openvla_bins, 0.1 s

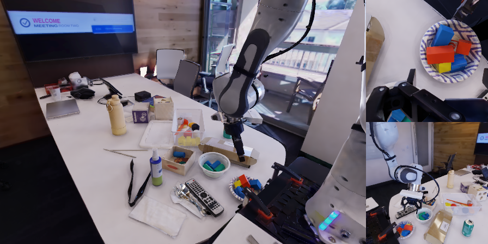R 244 143 798, 30 91 28, -14 34 -93, 88. Camera 663, 1 -88 -47

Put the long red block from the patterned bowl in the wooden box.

129 136 130 126 126 126 255
